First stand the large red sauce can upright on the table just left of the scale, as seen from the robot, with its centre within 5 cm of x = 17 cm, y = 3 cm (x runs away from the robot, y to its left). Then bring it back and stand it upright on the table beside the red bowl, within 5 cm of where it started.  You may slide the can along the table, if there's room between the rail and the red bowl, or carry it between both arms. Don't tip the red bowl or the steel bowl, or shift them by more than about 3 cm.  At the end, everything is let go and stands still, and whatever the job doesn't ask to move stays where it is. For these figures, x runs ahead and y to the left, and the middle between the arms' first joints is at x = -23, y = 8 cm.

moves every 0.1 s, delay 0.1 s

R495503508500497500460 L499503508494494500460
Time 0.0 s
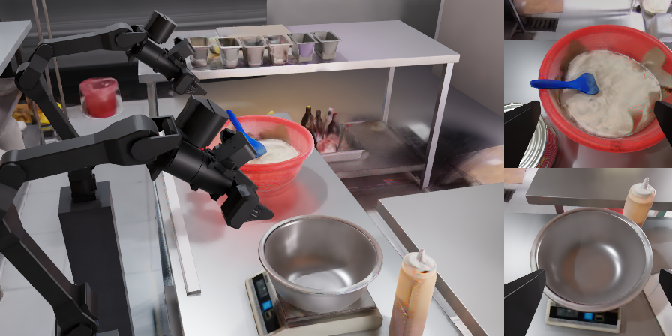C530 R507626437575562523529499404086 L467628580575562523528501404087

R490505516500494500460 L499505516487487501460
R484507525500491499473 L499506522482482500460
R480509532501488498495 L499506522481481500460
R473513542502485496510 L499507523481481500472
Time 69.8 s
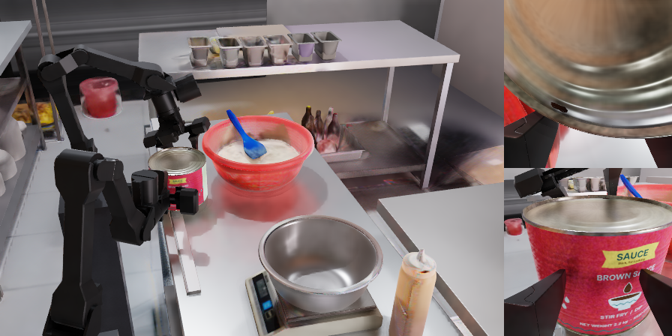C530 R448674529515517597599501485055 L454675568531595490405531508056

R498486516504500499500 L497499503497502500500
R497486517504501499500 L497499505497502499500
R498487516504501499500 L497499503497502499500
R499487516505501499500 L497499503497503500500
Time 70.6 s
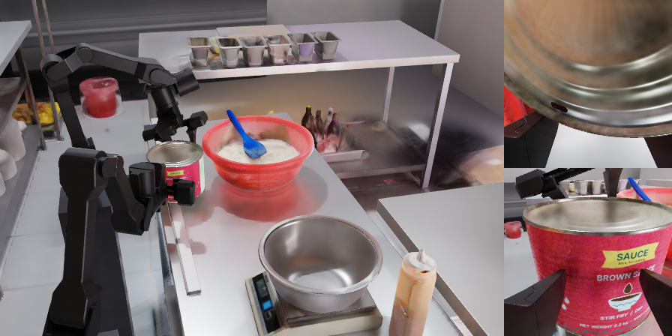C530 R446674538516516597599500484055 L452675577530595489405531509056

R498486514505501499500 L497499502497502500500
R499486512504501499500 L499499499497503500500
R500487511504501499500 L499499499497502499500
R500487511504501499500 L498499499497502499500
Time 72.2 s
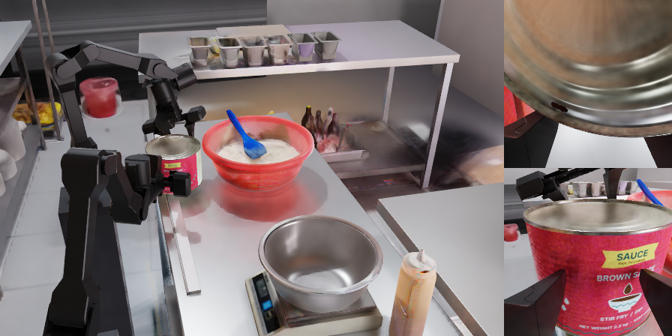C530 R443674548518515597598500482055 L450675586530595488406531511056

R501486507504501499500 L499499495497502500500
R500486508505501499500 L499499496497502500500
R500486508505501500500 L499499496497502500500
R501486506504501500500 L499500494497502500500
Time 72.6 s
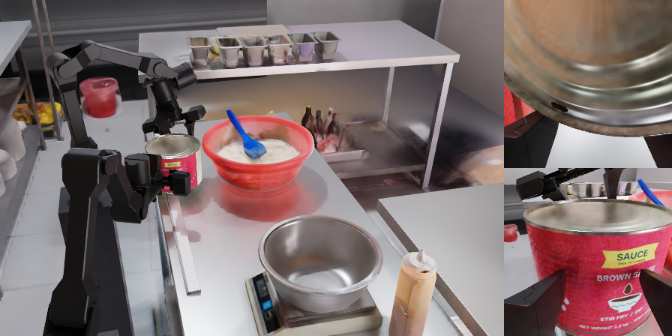C530 R442674550518514597598500481055 L449675588529595488406531512056

R502486506504500499500 L500499494497502499500
R502486505504500499500 L500499493497501499500
R502486504504500500500 L500499492497501500500
R502485504504501500500 L500500491497502500500
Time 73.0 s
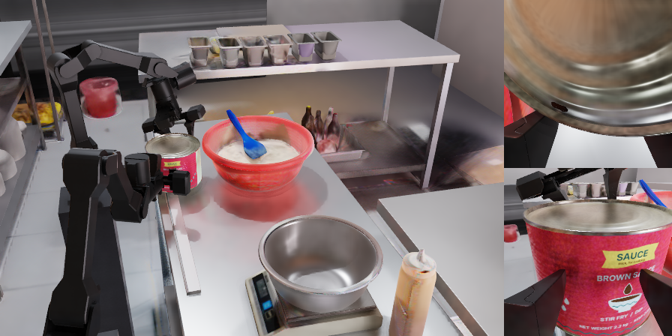C530 R442674550518514597598500482055 L449675588530595488406531512056

R502486504504501500500 L500499492497502500500
R502485504504500499500 L500499492497502500500
R502486503504500499500 L500499492497501499500
R502486503504501499500 L501499491497501499500
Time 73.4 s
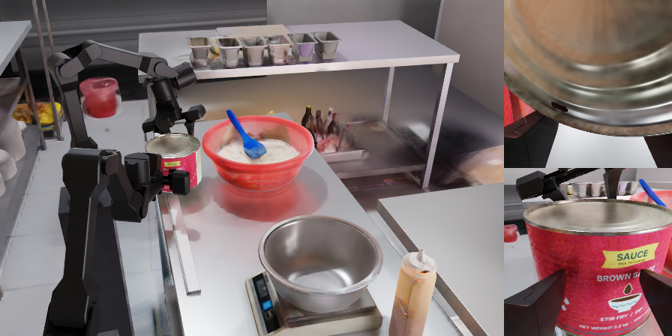C530 R442674550518515597598500482055 L449675589530595488406531512056

R502487503504501500500 L500500491497501500500
R502486504504500500500 L500499492497502500500
R502486504504500500500 L500499492497502500500
R502485504504500499500 L500499492497502500500
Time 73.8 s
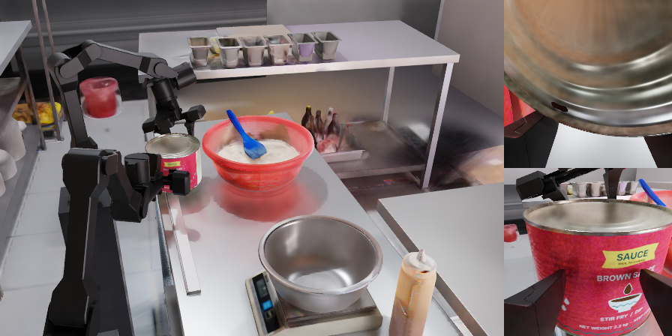C530 R442674550518515597598500481055 L449676589530595488406531512056

R501486504504500499500 L500499491497501499500
R502487503504501500500 L500499491497501499500
R502486503504501500500 L500499491497501500500
R502486503504500499500 L500499492497502500500
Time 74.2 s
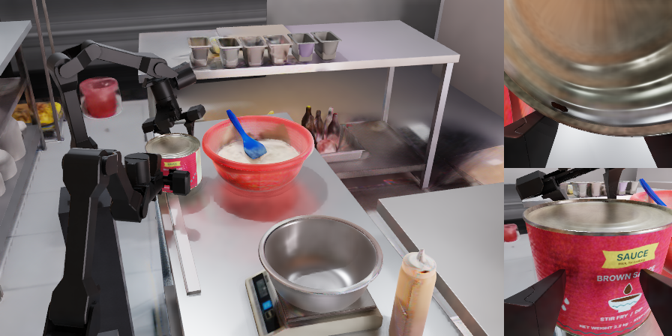C530 R442675550518515597598500481055 L449676589530595488406531512056

R502486503504500499500 L500499492497502500500
R502486503504500500500 L500499491497502500500
R502486503504501500500 L500499491497501499500
R502487504504501500500 L500499492497501499500
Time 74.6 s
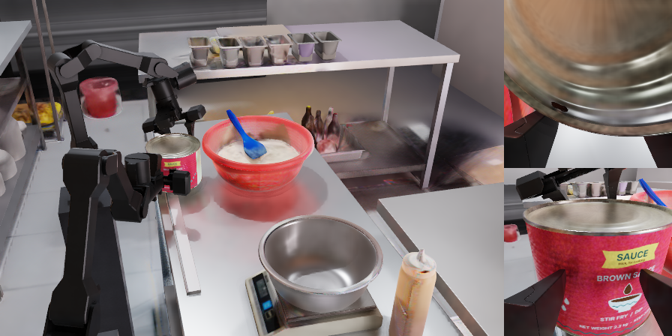C530 R442675550518515597598500482055 L449676589530595488406531512056

R502485504504500499500 L500500492497502500500
R502486503504500499500 L501499492497502500500
R502486503504501499500 L500499491497502500500
R502486503504501500500 L499499491497501500500
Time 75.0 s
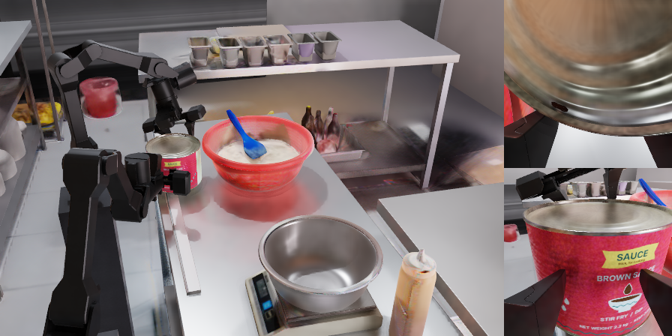C530 R442675550518515597598500481055 L449676589530595487406531512056

R501486504504500500500 L500499492
R502487504504500500500 L500499492497502499500
R502486504504500499500 L500499491497502500500
R502487503504500499500 L500499492497502500500
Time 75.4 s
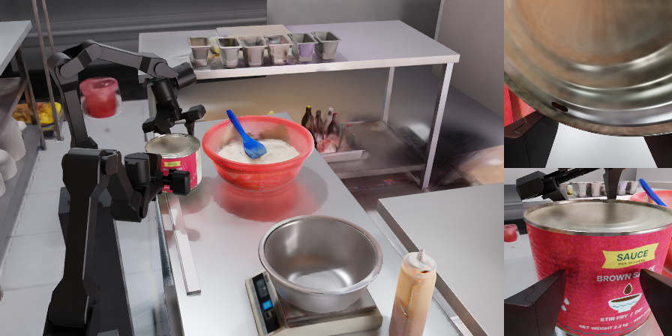C530 R442674550518515597598500481055 L449676589530595487406531512056

R502485503504501499500 L500499492497501499500
R502487503504501500500 L500499491497501499500
R502486503504500500500 L500499491497502500500
R502486503504500500500 L500499491497502500500
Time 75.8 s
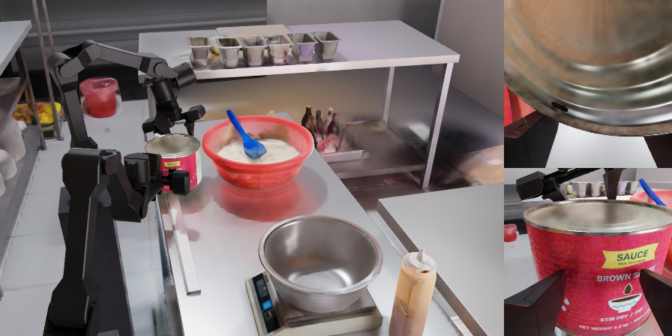C530 R442674550518514597598500481055 L449676589530595487406531512056

R501486504504500500500 L500499492497502500500
R501486504504500499500 L500499492
R502485504504501499500 L500499492
R502486503504501499500 L500499491
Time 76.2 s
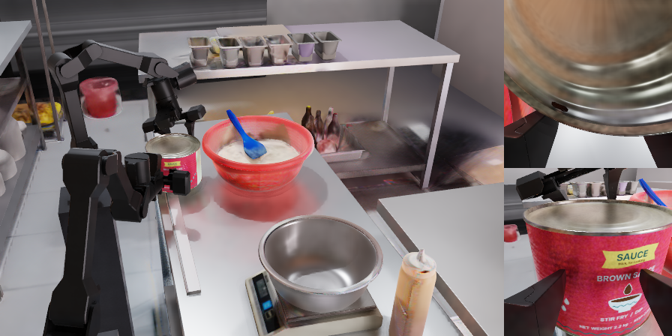C530 R442674550518515597598500481055 L449675589529595487406531512056

R502486504505500500500 L500499492
R501486504504500500500 L500499492
R502486503504500500500 L500499491
R502486503504500499500 L500499491
